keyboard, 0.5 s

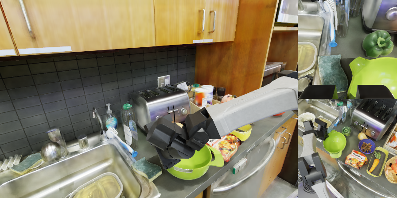R 27 398 412, -35 63 69, 85 -9 51, 5. Camera 469, -2 34 94, 100 7 0

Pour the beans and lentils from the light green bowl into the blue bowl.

> x5
